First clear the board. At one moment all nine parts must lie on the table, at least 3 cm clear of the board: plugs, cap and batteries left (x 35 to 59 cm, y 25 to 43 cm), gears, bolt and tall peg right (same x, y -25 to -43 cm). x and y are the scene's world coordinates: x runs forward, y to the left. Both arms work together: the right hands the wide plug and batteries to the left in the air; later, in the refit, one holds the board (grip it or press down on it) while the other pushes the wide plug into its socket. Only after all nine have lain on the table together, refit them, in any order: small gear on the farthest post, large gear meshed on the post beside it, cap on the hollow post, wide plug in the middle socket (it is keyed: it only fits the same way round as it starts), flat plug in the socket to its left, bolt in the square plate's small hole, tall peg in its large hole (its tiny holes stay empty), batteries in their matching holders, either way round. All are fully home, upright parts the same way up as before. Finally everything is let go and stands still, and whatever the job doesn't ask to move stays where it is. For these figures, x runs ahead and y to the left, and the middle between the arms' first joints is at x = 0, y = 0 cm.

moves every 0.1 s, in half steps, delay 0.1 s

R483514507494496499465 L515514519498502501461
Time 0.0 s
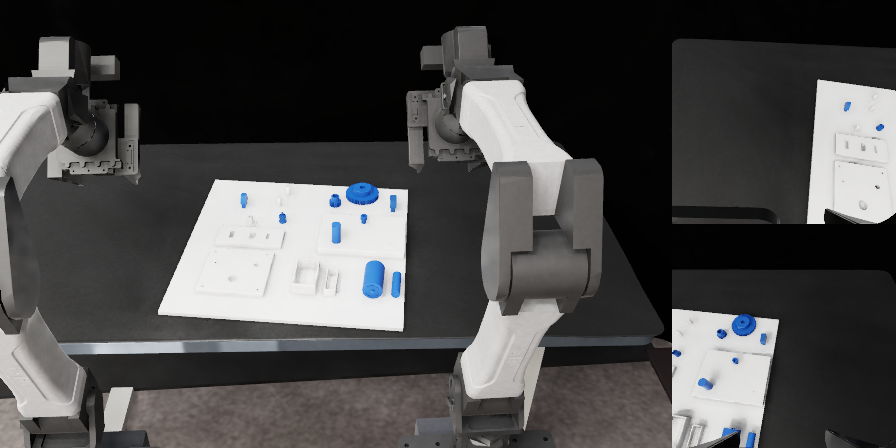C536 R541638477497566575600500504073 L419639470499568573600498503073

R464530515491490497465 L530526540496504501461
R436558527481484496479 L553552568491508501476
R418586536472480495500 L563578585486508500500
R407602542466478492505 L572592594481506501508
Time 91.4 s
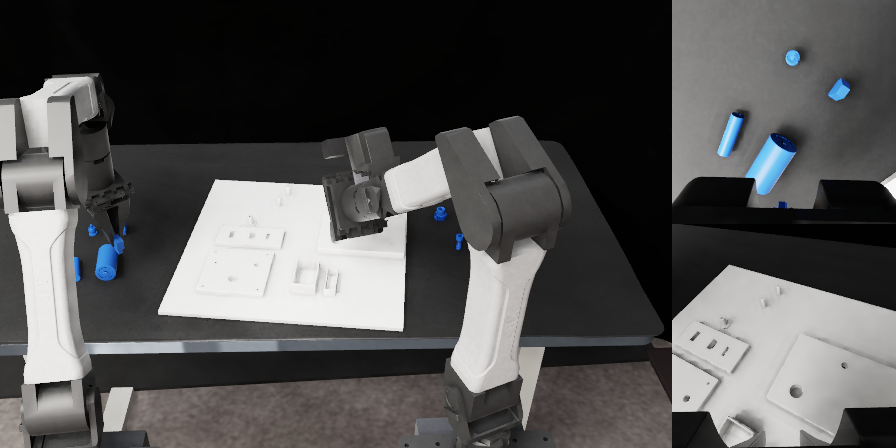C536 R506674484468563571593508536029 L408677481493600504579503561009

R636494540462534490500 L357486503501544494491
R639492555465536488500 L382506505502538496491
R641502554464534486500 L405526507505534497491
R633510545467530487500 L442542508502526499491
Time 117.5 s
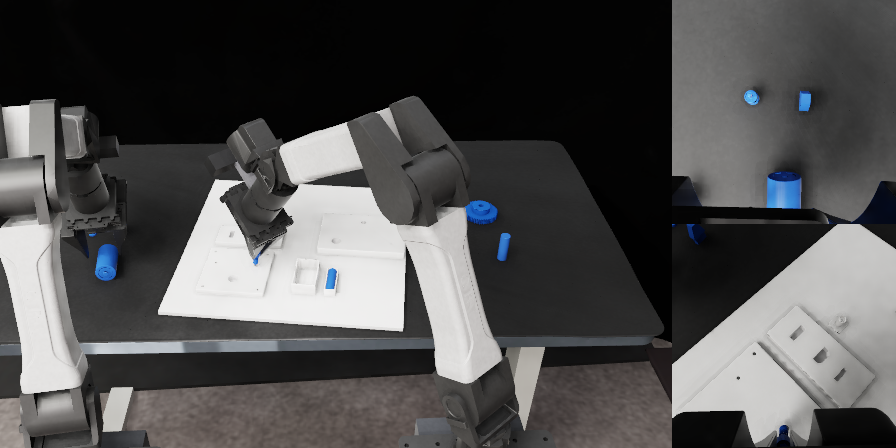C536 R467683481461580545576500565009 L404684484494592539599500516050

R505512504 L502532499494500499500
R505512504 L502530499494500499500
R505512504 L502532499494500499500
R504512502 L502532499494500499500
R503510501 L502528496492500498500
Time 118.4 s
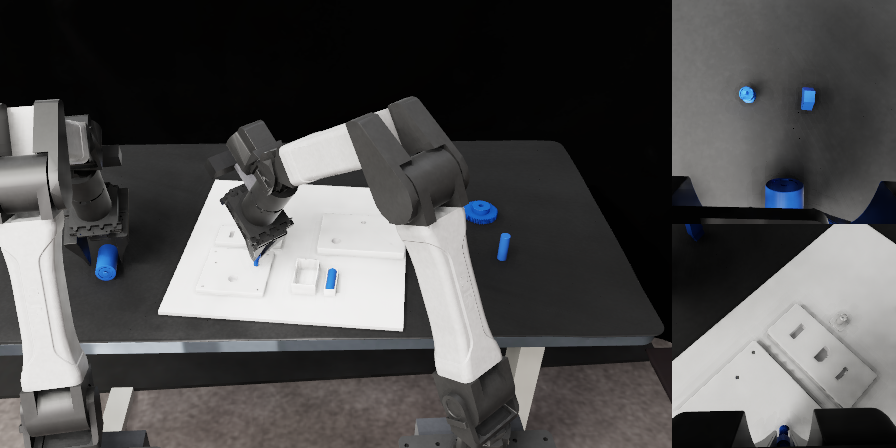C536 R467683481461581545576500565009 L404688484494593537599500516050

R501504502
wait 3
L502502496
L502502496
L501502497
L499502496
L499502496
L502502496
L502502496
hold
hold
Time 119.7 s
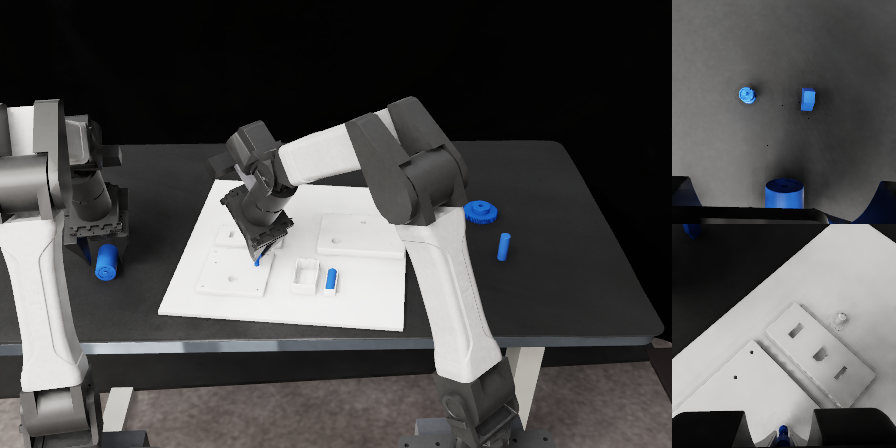C536 R467684482462581545576500565009 L404689484494593537599500516050

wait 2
R502500499
R501502497
R502502496
R504504495
R504504492497500499492
R504504492
R504504492
R504504495493500497492
R502506496490500492492
R501504497487500492492
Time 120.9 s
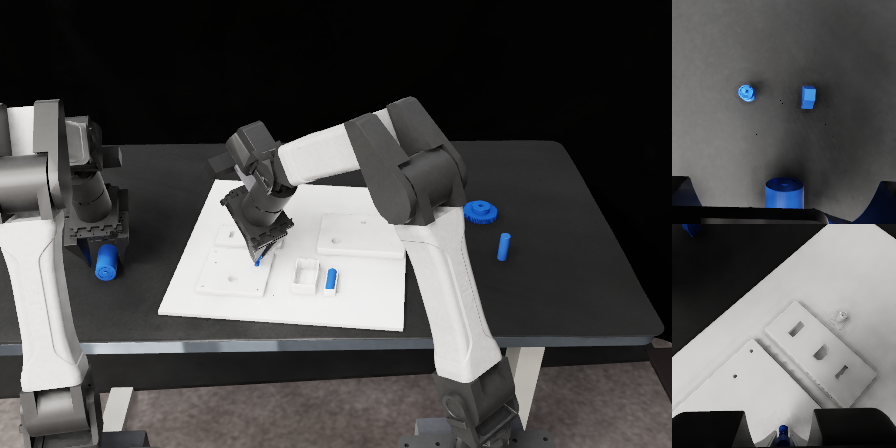C536 R468684481463582544576500565009 L404689484494593536599500516050

R501502497487500492492
R501502497487500492492
R501502497487502492492
R501500497487500492492
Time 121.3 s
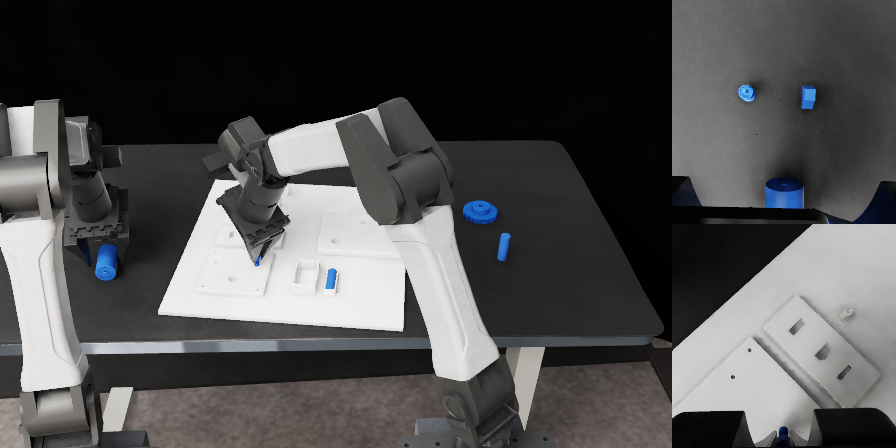C536 R467685482468587538576500565009 L404689484494593536599500516050

R499500498488500493492
R498498501491500494492
R498498501491500494492
R498500501492502496492
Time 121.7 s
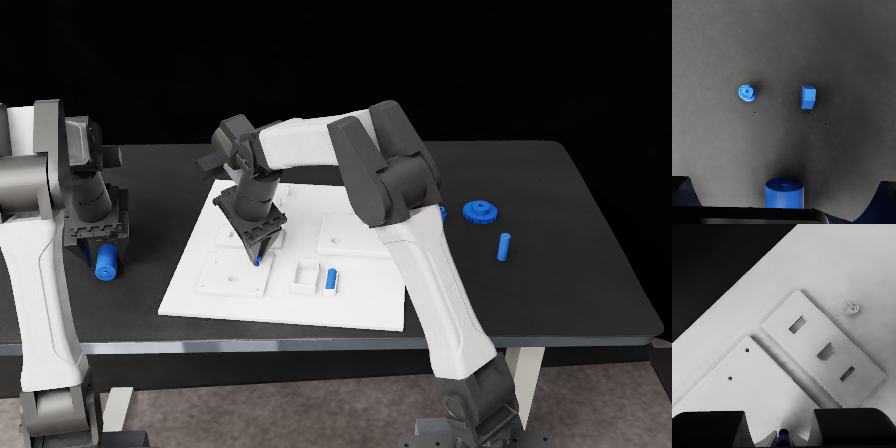C536 R467686482473591532576500565009 L404689484494593536599500516050

R498502501492502496492
R500502500495500496492
hold
hold
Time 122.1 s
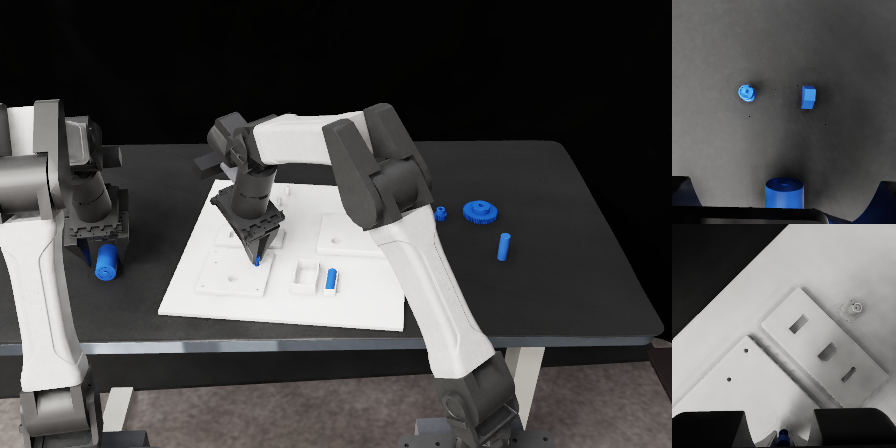C536 R467686482476593528576500565009 L404689484494593536599500516050

hold
hold
R500502500498500501514 L497498499500500500460
R500502500500500500510 L496498501500500500460
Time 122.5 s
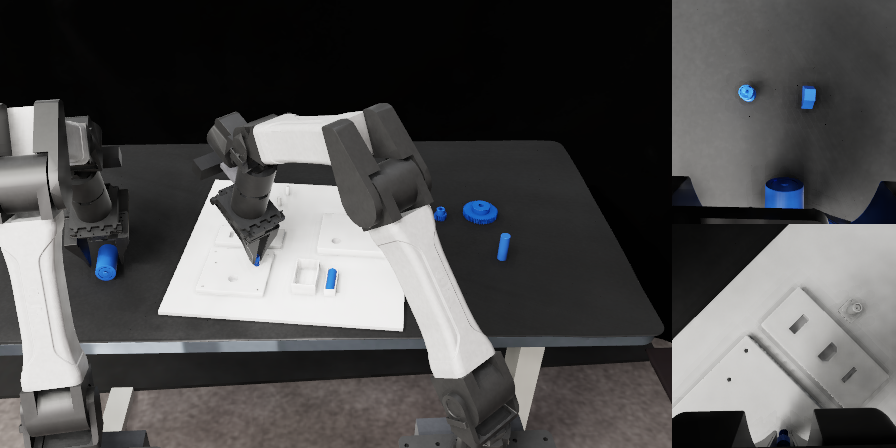C536 R467686482476593528576500565009 L404689484494593536599500516042

R500502500500500500509 L497498499500500500466
R500492500 L500498500500500500472
R495492496 L501498502500502500472
R495492496 L501498502500502500472
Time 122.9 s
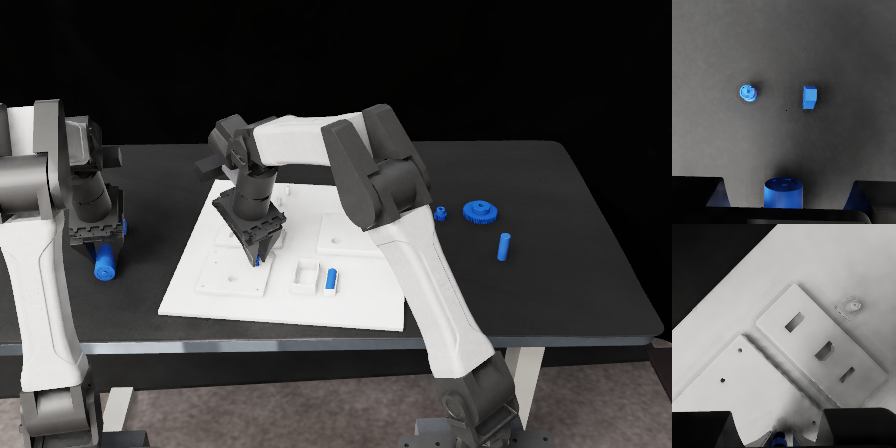C536 R468687482477593528577500564017 L404689484494593536599500517029

R493440500510500510500 L500462507510502500490
R489386502520500518500 L500428514521500503490
R504360499522502521500 L510408515524500503490
R521344495525506522500 L522402514527500504490
R567384498518518516500 L560432495516502501490
R610438502510530508500 L597462479504506499490
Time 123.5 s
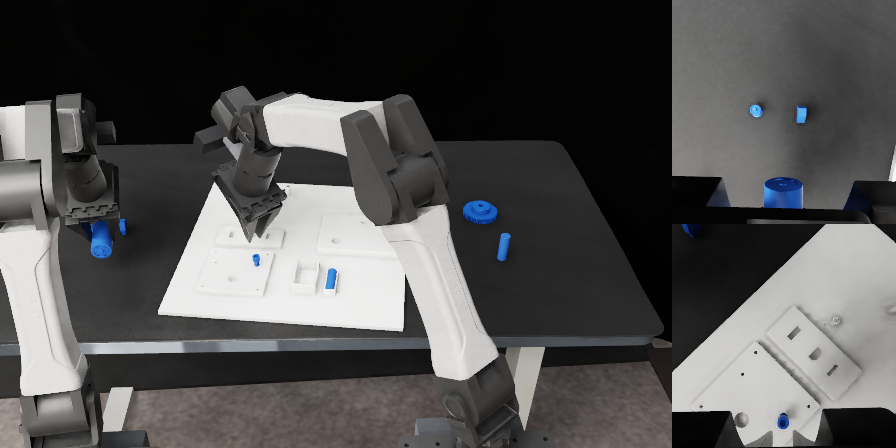C536 R468672482469588535577501564017 L405676486492588547599500517029

R647484509501540502500 L627492476501510497490
R659500513499544498500 L632508480502510496490
R657496514500544500519 L633508482506510498490
R653484514504544499519 L635498485512508499490
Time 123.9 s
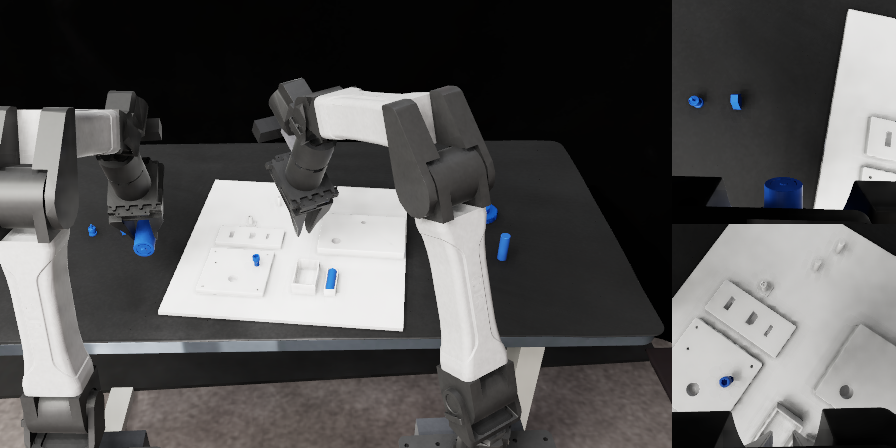C536 R491672482477590537588503547022 L426675483497587549600499508029

R650480514504542499508 L642490485513508498490
R647484513504540499500 L644488484515506497490
R642486509503540498500 L644490484515504497490
R639488504503538498500 L643492482513504498490
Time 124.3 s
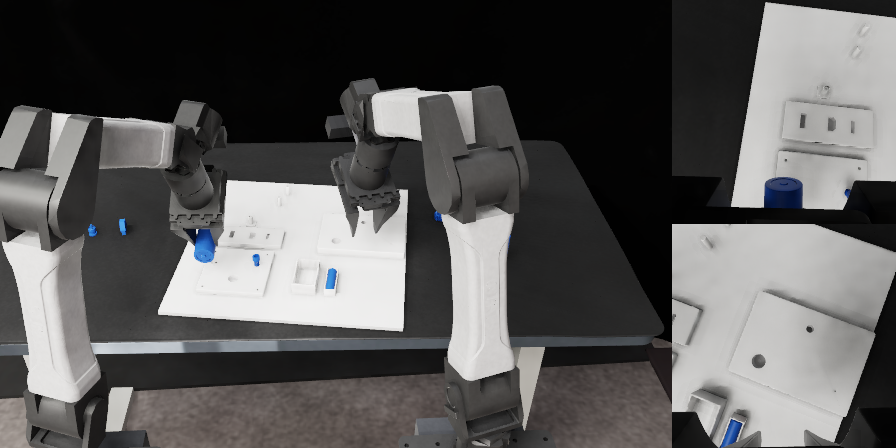C536 R516674485487591539597503525036 L451676480503584554600498498029

R642484502503538498500 L635494485513502498490
R651482501505538497500 L631496493513502498490
R653480500504538495500 L619496504513500498490
R649480498502536496500 L608494509513500498490
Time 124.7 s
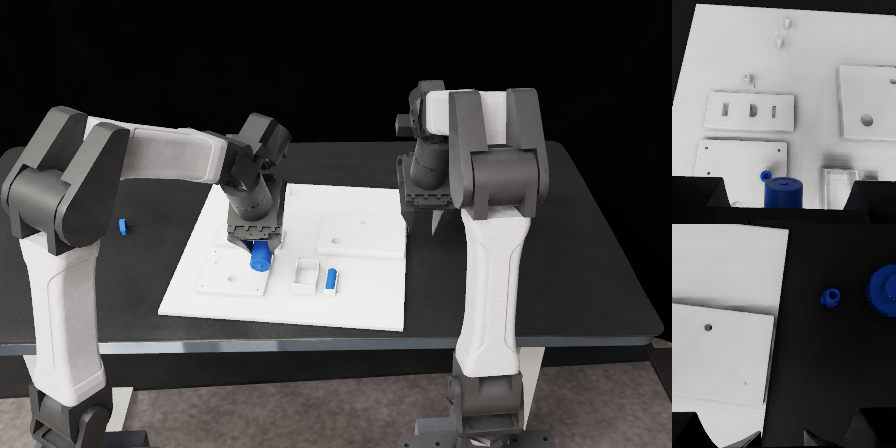C536 R540675486497592538600503501036 L474676474508581558599497490029

R631480497501530494500 L586498512509498499490
R617478505504526495500 L568502514507498500490
R594484513505520494500 L540512516504496502490
R581494515504516495500 L522520514501496504490
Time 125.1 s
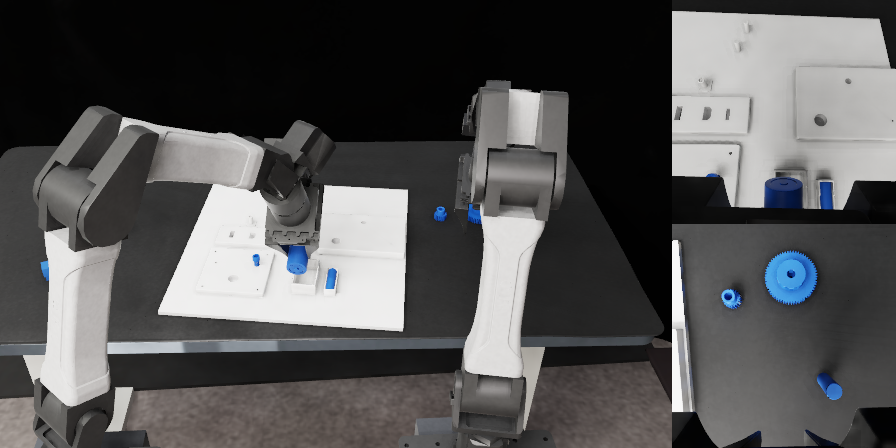C536 R561675485505593536598502481036 L487676473509579560599497488029

R558502511502510496500 L512520514
R544504511504506495500 L512516514499498503490
R527494511505502494500 L513508513
R518488512505500494500 L513506513
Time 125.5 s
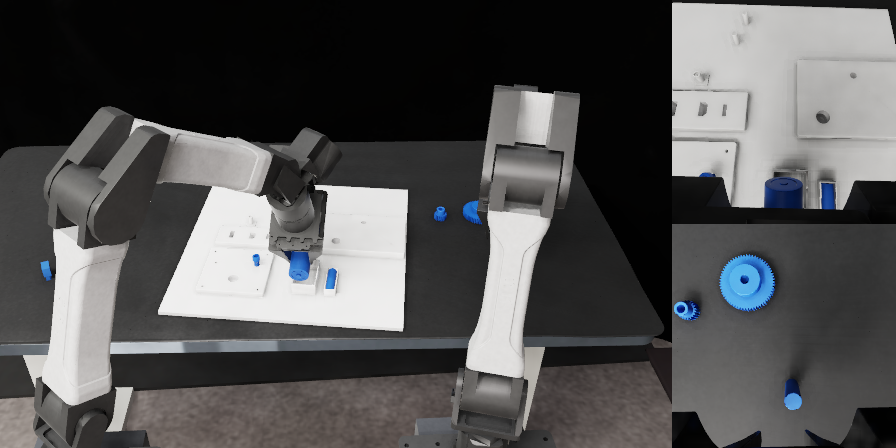C536 R569677485507594534597502474036 L487679473507580559599499490029

R514488510505498494500 L513502513
R515488511505498494500 L513500513
R514488510505498494500 L513500513
R514488510505500494500 L513500513
R514488510504500495500 L512500511
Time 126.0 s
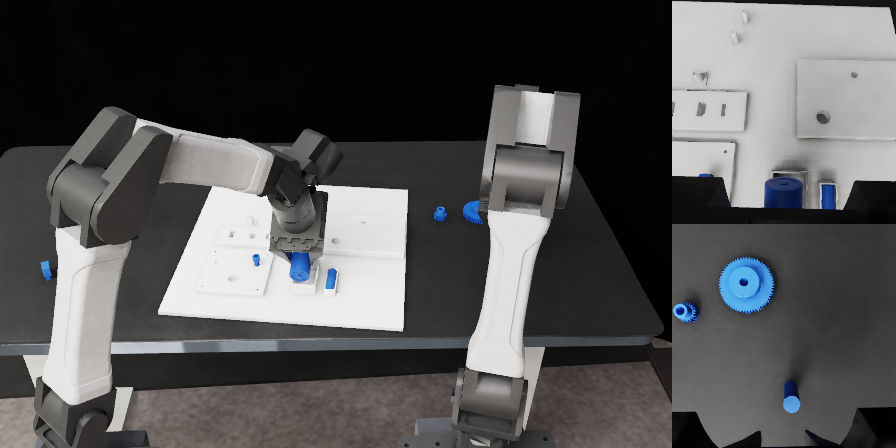C536 R569677485507593535597502475036 L487680474506581559599500490029

R512490507 L509498506
R509490506 L507498503
R506496501
R503498501
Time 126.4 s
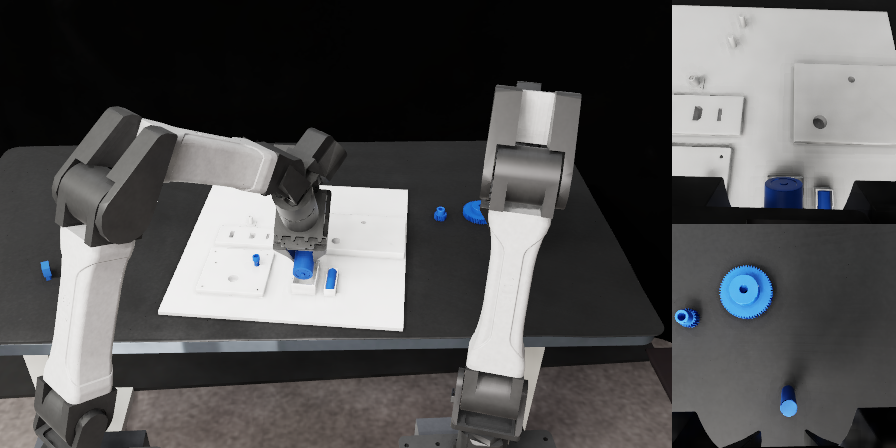C536 R570676486508593536597501475036 L488680475506580560599500490029

hold
hold
hold
hold
L501504497
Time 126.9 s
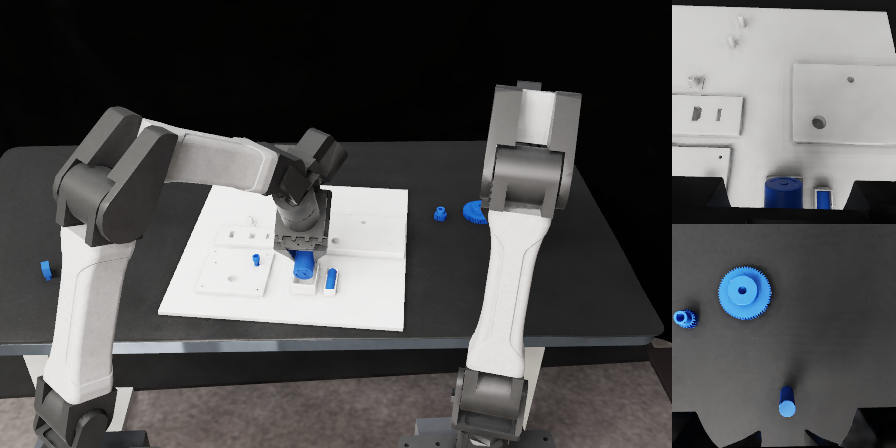C536 R571676486509593536597501475036 L489680475506580560599500490029

L500508493496500501490
R504512509503500501500 L500512493
R510524518 L500514493
R511536519503502501500 L497512492
R509548513 L497512492497500502490
R503544508 L495514493
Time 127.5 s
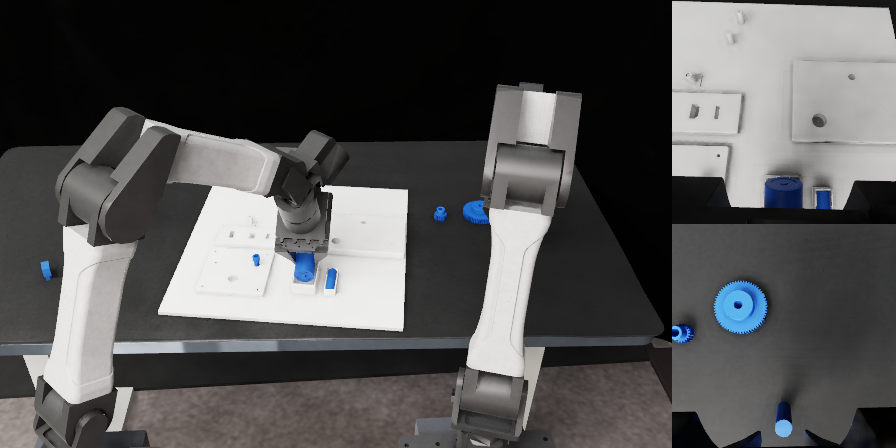C536 R573678490510591540597501474036 L489681474506581559600500490029

R499544498492500503500 L495516493495500503490
R498540494492500503500 L494516495495500503490
R497538492492500503500 L494514495
R497528492494500502500 L497508495
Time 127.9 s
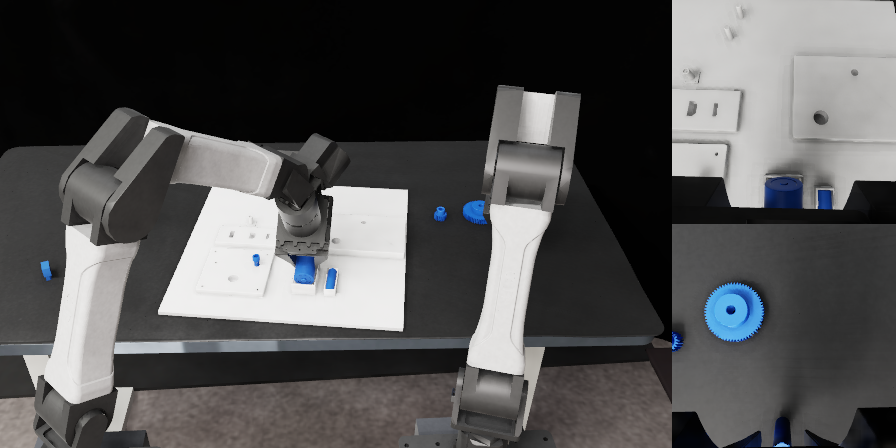C536 R574683492510591539597501474036 L489683474505581558600501490029

R496522491494500502500 L497506495
R496518491494500502500 L497506495
R496518491 L495506496
R496516491 L495506496
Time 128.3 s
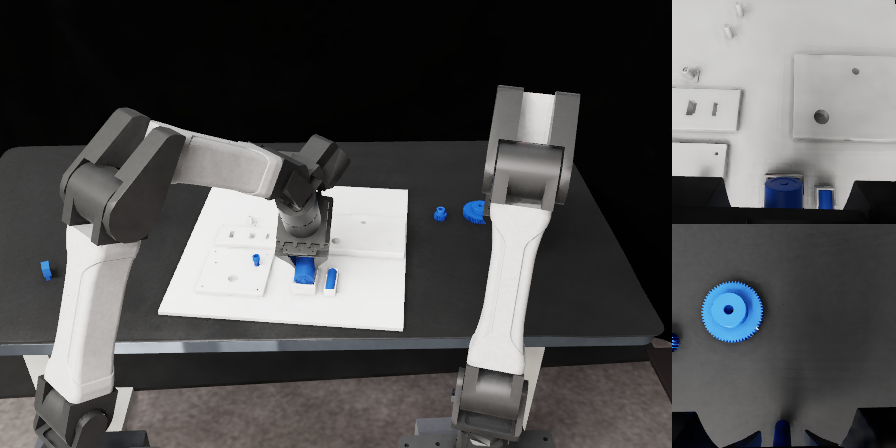C536 R574684492510592539597501474036 L489683474505581558600501490029

R496516491 L497506495
R496514491 L495506496
R496512491 L497506495
R497510492 L497506495
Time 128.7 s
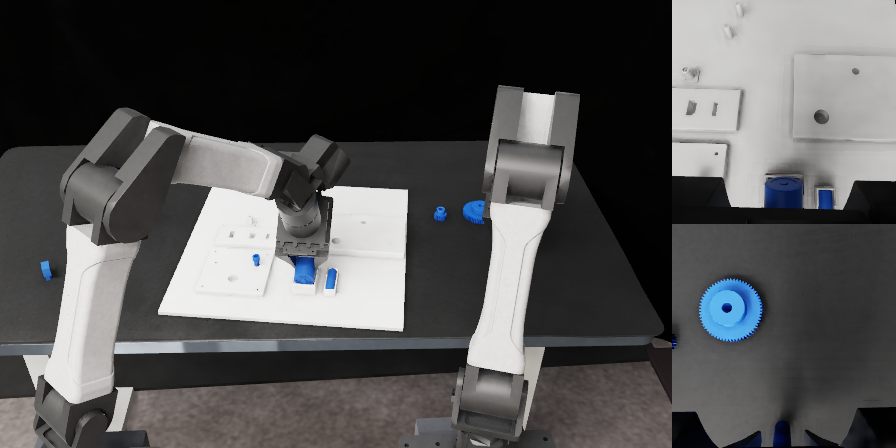C536 R574685492510592538597501474036 L489683474505581558600501490029

R497508492 L495504496
R497508492 L495504496
R497506492 L498504497
R498506494 L498504497
R498502497 L498504497
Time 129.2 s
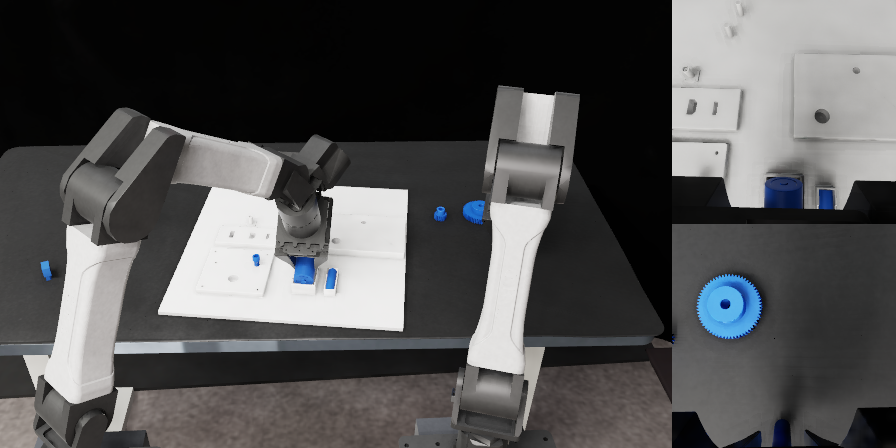C536 R573685491509592537597501474036 L489683474505582558600501490029

L498504497
L498504497
L498504497
L498504497
L498504497
L498504497
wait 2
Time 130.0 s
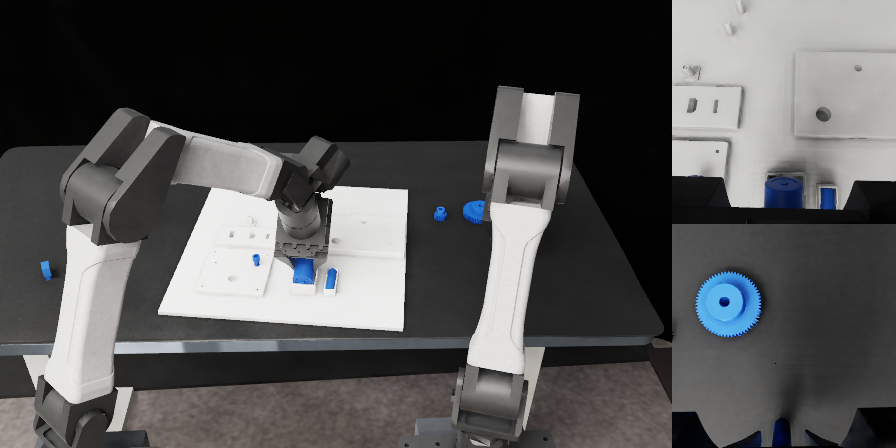C536 R573686491509592537597501474036 L488683474505582557600501490029

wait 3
L501500497
L501502494
L499502496
L499502496
L498502497491500501490
L497504499485500503490
L501502504479500502490
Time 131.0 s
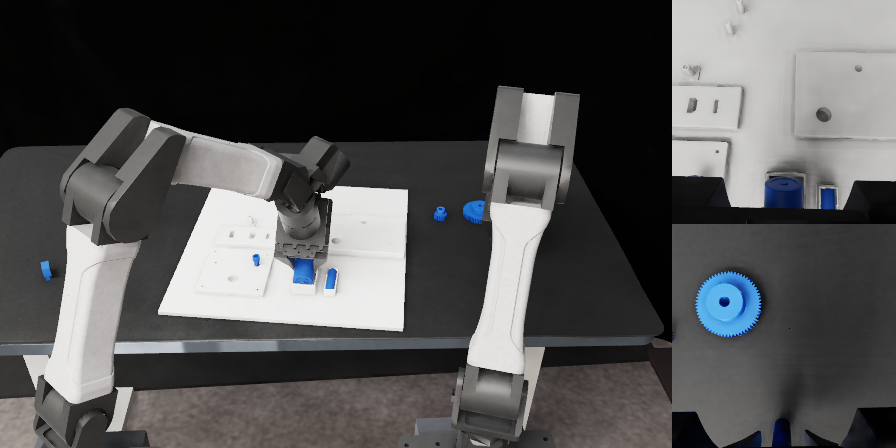C536 R573686491509593537597501474036 L488684474504582557600502491029

L504504502477502501490
L503502505477502499490
L503502505477502499490
L505502507482502498490
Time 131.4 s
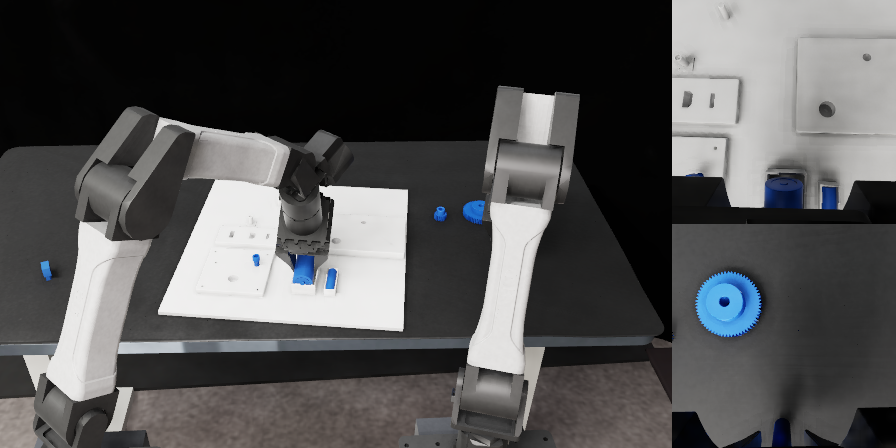C536 R573686491509593537597501474036 L488684473502588547600503490029

L504500509484502499490
L504500509487502499490
L503500512488502501490
L505500514490502500490
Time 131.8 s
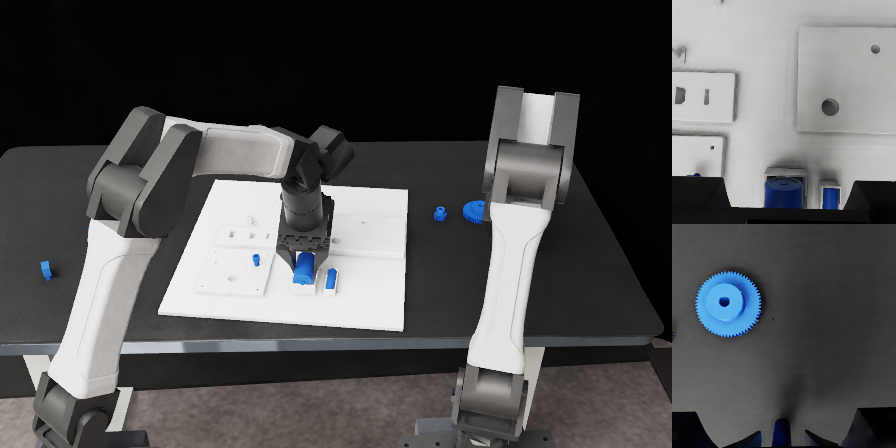C536 R573686491509593537597501474036 L488685473501592540600503490029

L504500517490502500490
L503500515494502499490
L503500515
L502502513
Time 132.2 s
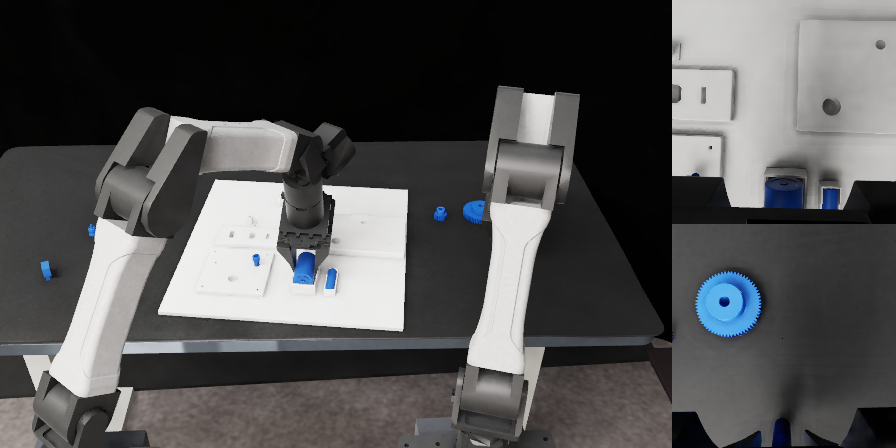C536 R573686491509593537597501474036 L488685474501594535599503490029

L502500513
L502502513
L502500513
L501500512
L501500512
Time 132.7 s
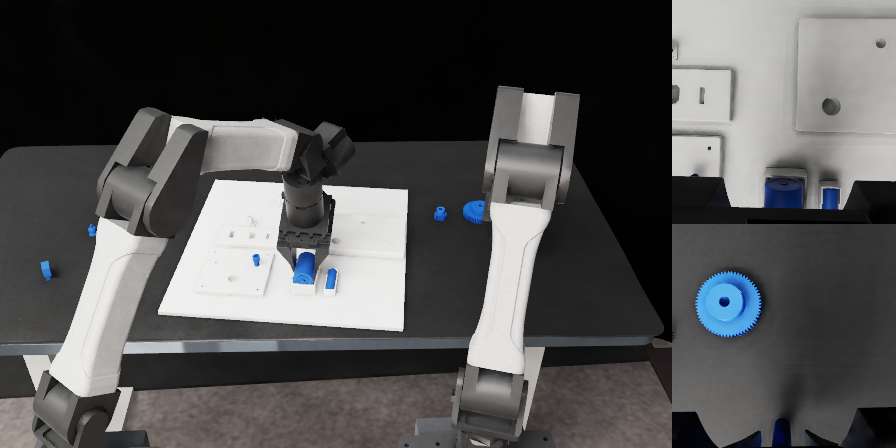C536 R573686491509593537597501474036 L488685474501594534599502490029

L502500511
L501500509
L501500509
L501500509
